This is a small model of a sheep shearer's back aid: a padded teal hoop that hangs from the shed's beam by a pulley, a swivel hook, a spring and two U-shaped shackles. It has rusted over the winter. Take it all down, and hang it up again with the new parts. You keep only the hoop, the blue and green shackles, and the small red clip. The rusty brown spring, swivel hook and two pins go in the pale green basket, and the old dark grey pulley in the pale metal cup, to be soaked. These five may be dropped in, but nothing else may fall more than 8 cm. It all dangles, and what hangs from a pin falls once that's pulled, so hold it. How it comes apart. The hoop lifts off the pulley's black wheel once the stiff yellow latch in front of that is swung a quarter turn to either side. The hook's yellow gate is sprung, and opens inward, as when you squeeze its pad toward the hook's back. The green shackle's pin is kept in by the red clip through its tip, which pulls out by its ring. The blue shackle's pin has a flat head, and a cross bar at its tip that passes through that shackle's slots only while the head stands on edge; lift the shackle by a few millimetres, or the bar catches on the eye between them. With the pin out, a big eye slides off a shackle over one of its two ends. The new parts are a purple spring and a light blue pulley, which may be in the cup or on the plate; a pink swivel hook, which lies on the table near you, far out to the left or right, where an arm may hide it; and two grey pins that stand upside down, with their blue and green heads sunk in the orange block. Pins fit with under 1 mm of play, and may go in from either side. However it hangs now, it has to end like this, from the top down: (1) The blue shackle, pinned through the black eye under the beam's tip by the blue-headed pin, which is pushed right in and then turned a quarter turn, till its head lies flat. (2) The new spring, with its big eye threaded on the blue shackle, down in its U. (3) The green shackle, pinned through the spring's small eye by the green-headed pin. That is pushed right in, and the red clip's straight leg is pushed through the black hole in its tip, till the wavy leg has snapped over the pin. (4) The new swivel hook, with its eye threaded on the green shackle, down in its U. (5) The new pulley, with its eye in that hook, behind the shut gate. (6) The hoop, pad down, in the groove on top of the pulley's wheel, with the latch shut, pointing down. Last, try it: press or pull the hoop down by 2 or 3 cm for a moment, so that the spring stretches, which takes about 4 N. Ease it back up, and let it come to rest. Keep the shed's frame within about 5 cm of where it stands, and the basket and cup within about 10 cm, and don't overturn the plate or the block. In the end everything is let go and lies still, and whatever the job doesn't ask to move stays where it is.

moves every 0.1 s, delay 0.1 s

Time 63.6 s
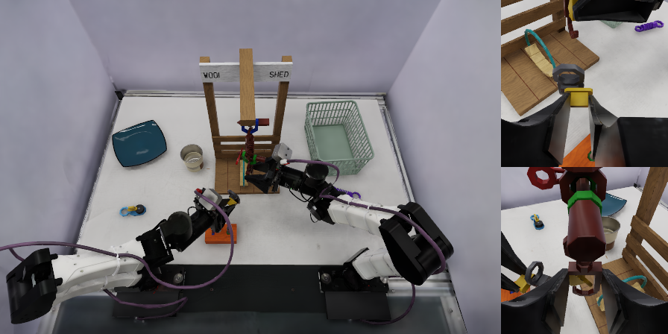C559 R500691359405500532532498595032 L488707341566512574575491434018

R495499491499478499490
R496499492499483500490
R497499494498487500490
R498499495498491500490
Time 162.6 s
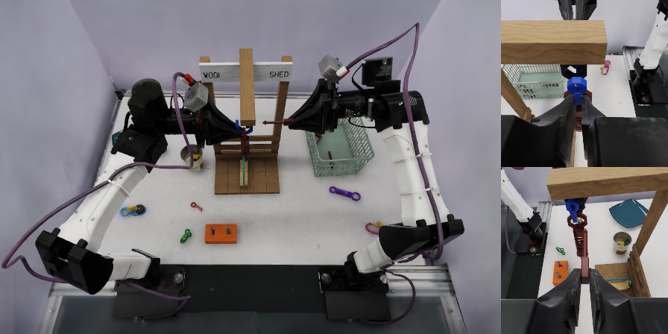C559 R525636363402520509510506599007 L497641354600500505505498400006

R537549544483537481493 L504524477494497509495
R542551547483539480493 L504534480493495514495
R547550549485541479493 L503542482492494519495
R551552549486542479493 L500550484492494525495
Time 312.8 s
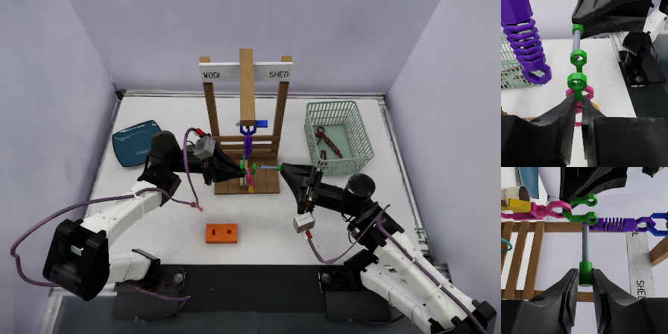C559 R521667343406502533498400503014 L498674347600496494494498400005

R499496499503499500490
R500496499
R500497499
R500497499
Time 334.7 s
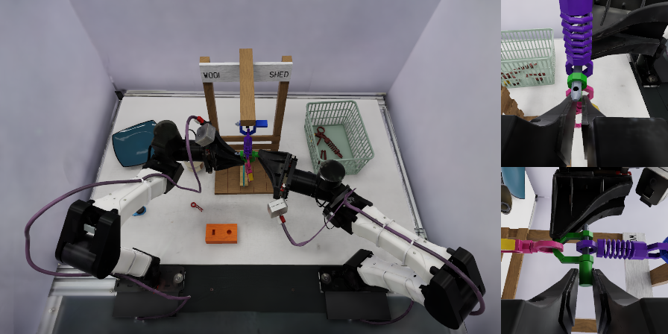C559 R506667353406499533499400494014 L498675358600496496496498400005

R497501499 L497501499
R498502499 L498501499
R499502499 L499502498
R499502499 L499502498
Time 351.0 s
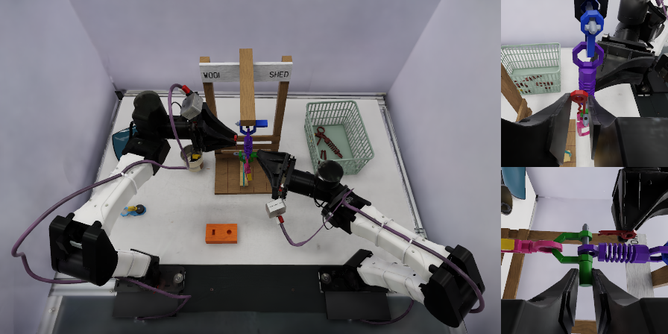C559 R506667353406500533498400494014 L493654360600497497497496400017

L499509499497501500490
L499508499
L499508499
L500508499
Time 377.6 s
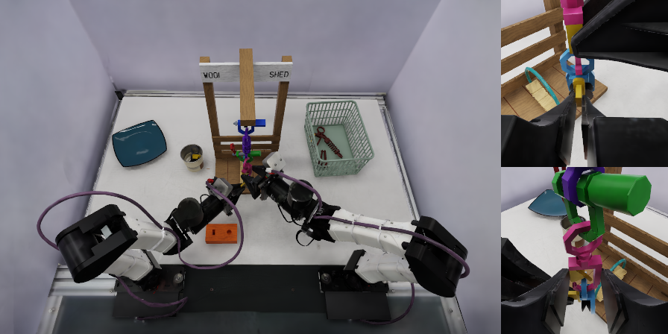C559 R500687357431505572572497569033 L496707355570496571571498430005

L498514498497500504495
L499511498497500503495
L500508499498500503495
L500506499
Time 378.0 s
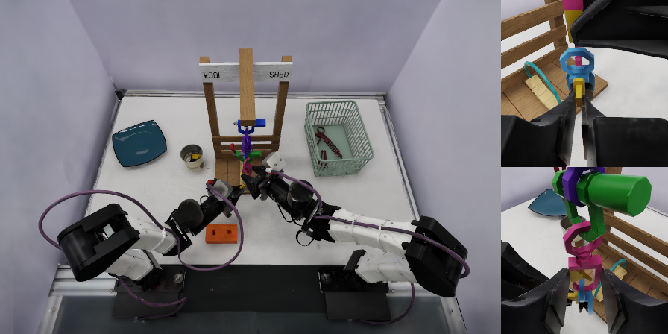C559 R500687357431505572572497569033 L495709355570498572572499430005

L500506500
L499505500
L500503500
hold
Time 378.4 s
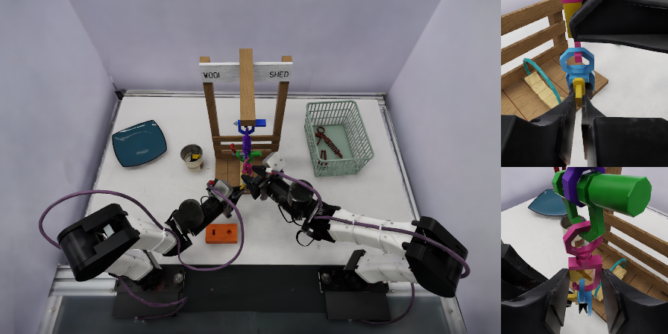C559 R500687357431505572572497569033 L495710354570500572572499430005

hold
hold
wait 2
R500498500501500500526
R500498500501500500526
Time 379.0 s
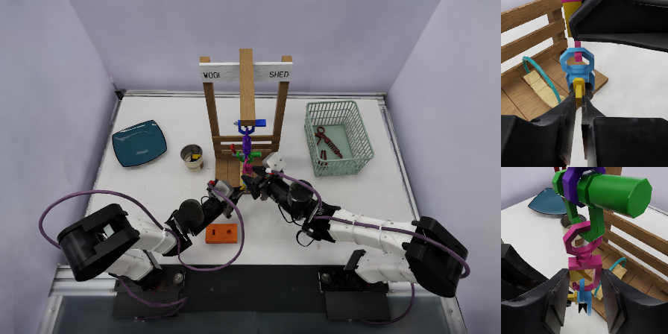C559 R500687356431506572572497569033 L495710354570501571571499430005

R500498500501500500525
R499494501
R499492502 L500498501
R499492502
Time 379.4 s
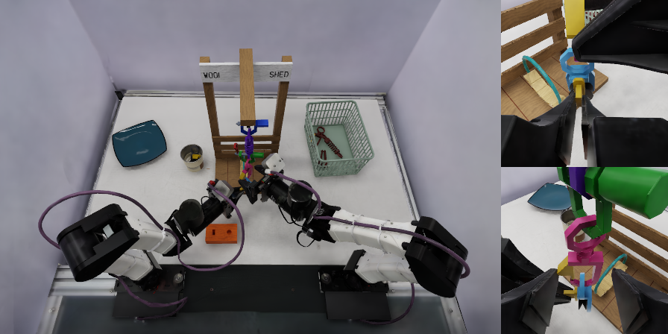C559 R500689356431508572572497570058 L495711354570501572572499430005

R499492502
R499492501
R499493501
R500493501
R501494501
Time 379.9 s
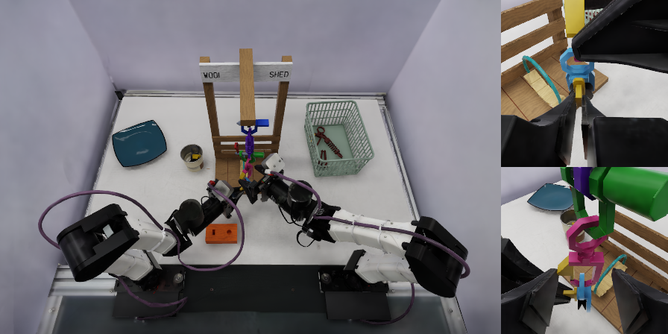C559 R500689356431507572572496570058 L495711354570501572572499430005

R503495497
R506495494500499502500
R508497489500497501500 L501499500
R511500486500495500500 L502499499500501499495
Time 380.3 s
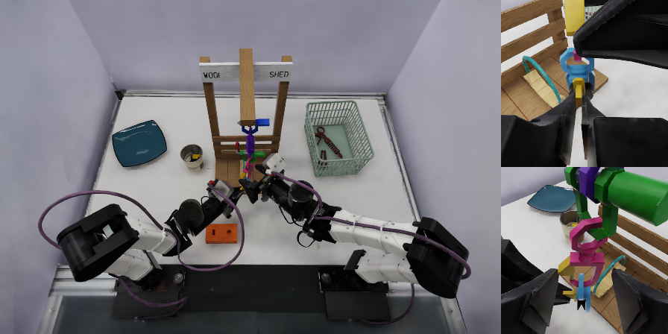C559 R501687355431505572572496569058 L495711354570501572572499430005

R509511483499489497500 L503499498500504499495
R508522484498485495500 L503499497500507499495
R506532487497479492500 L504499496500512499495
R505536489497475492500 L504498495500516499495
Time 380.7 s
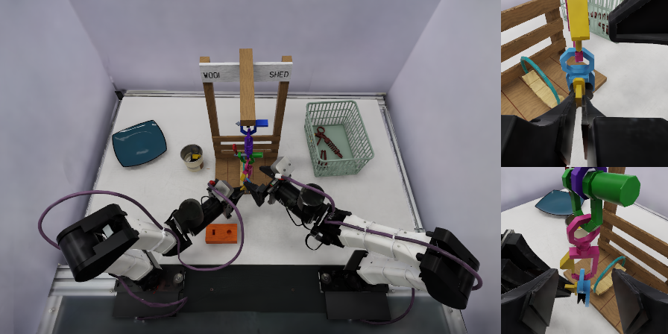C559 R505688353426504567567495574058 L495711354572501569569499428005

R502539490496469492500 L504498494500522499495
R499541490496464493500 L505498491501527499495
R499543491494461496500 L506498491501531499495
R500540489494459499500 L507498490501534499495
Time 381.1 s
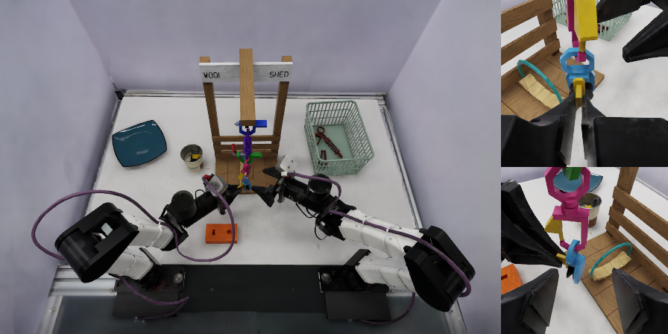C559 R508697356415512552551494586058 L494711356580502560560498420005

R501530487494460502500 L508498490500536499495
R501519487496461505500 L506499489500537499495
R499506490498465508500 L506499488501536499495
R500501494500470509500 L505499488501534499495
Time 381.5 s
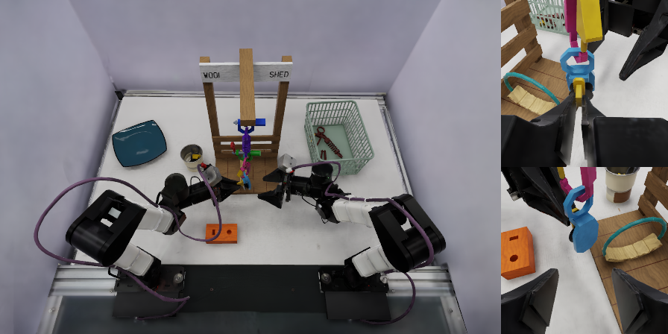C559 R510712358403517520521504598058 L494711359594502534535496406005

R501501493500476508500 L504498488501530499495
R503501493499481506500 L503498489501525499495
R502498493500486504500 L502499490501519499495
R501496494500491503500 L501502491500515500495
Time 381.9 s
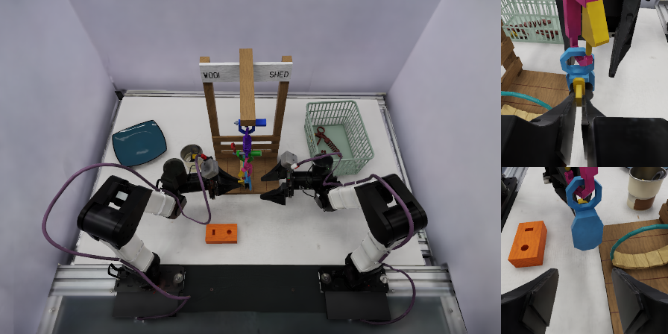C559 R511713358401511505506505600058 L495709358599500515515497401005

R501496495499493502500 L500503492500510500495
R501498496498495501500 L499502494500507500495
R501500496497496501500 L499503496499505500495
R501500497497497500500 L499503497499503500495
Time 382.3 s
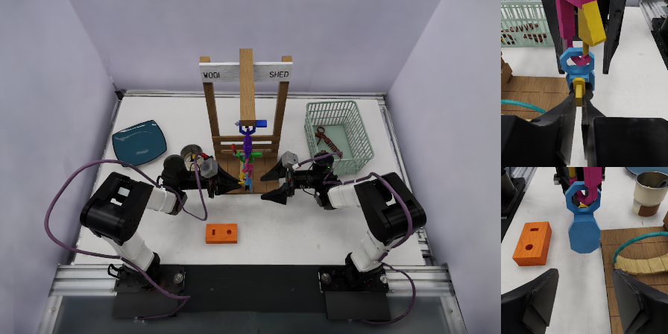C559 R511712357400509501502503600058 L495709357600500507506498400005

R501501498497497500500 L499503498
R502501499497498500500 L499502499
R501502499497499500500
R501504498497500499500
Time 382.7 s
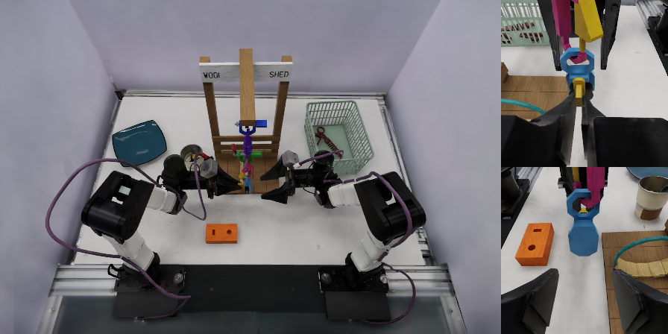C559 R511711357400508498499503600058 L495710356600500504504497400005

R500503498
R500502498
hold
hold
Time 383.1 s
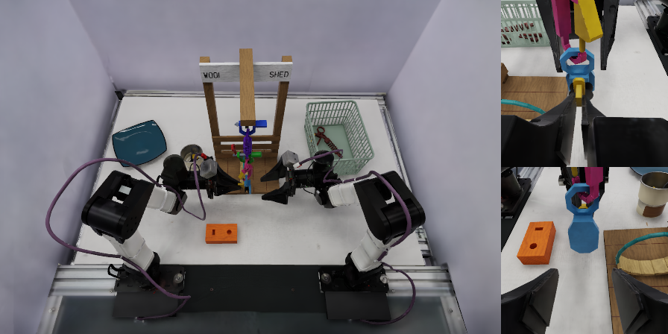C559 R511712357400509498499505600058 L495710356600500504504497400005

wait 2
R499499500
hold
R497498501501502500500
R495497501
R490497502502502500500
R485496501
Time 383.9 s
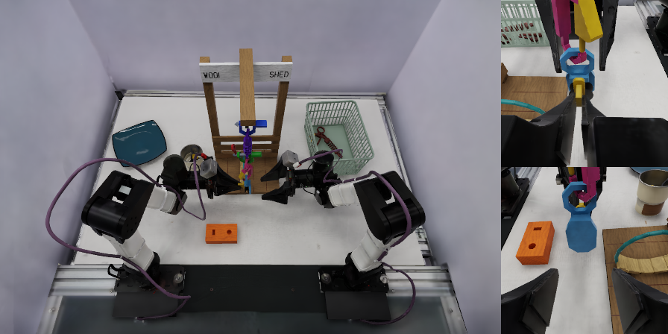C559 R511713357400510500500506600058 L495710356600500504504497400005

R481496500
R479496502503501500500
R480496505503502501500
R481497507503502501500
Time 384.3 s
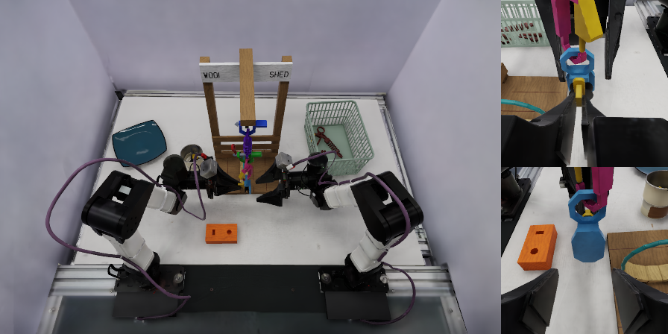C559 R505712355401511498499506600058 L495710356600500504504497400005

R485498507502502501500
R488499507
R491497507503501501500
R493496507503501501500
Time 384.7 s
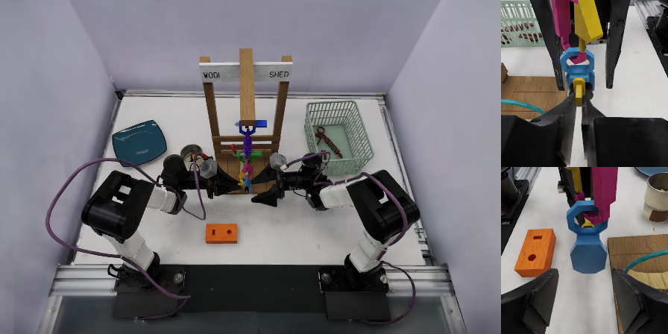C559 R503713355401511499500506600058 L495710356600500504504497400005

R495496506503501501500
R495497505
R496498505
R496498504
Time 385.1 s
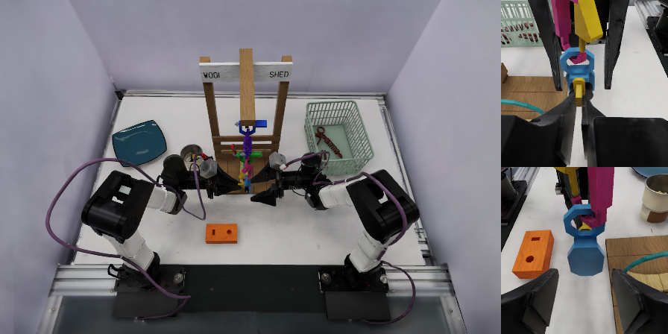C559 R502713356401511500501505600058 L495710356600500504504497400005

R496498504
R497498503
R498499502
R499499502
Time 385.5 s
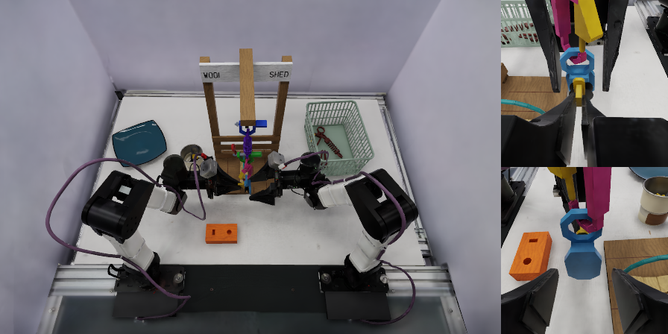C559 R501712357401511500501504600058 L495710356600500504504497400005

hold
hold
hold
hold
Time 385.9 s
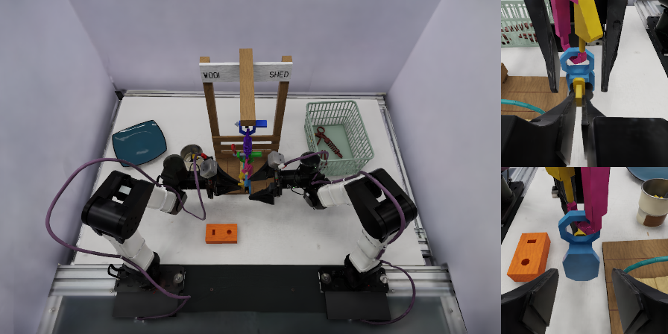C559 R501712357401510500501503600058 L495710356600500504504497400005

R501500499499500500460
R501500499499500500460
R501500499500500500460
R501500500500500500467
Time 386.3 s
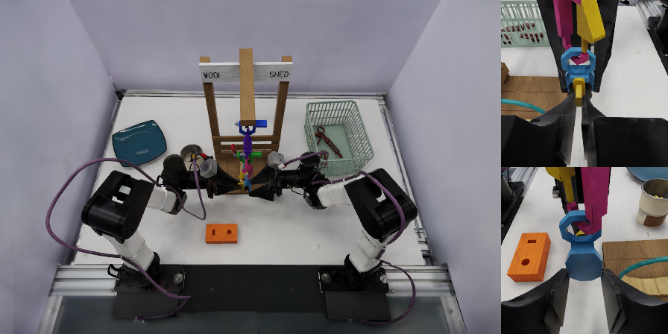C559 R501712357401510500501503600034 L495710357600500505505497400005

R501500500500500500467
R501500500500500500467
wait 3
L500501499
L500500498496501500495
L500500497493501500495
L500500496486501500495
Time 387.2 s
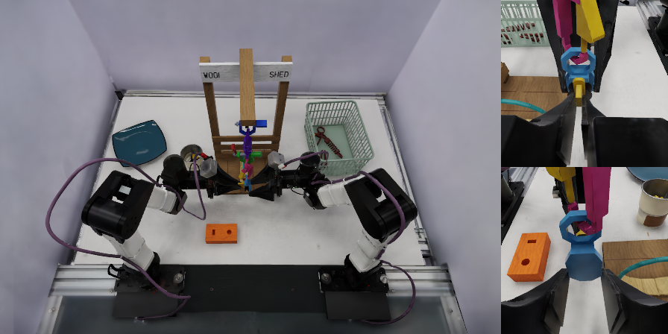C559 R501712357401510500501503600034 L495710357600500505505496400005

L501499496480501499495
L501499495472502499495
L501498494466502498495
L501497494459502498495
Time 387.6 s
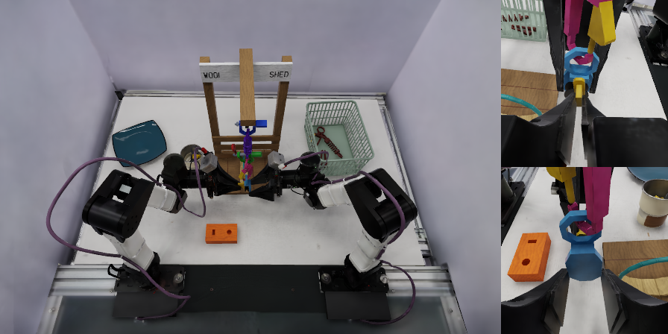C559 R501712357401510500501503600034 L495710356600500504504475403005

L500496493455502497495
L501495493452502497495
L500494493451502497495
L500492494450502497495
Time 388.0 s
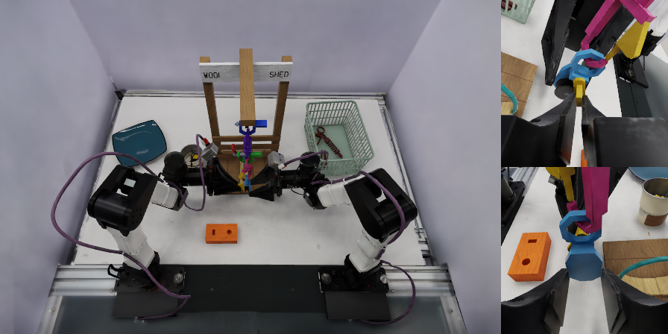C559 R501712357401511500501504600034 L495709354600499504503437423005

L500491495450501497495
L500491495450501497495
L500491496451501497495
L500492497455501497495
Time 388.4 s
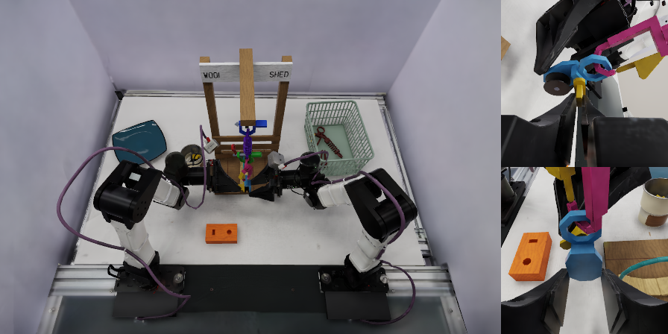C559 R501712357401510499500504600034 L495708353600500504501408461005

L500492498459501497495
L500493499466501497495
L500493499471501497495
L500494499479501498495
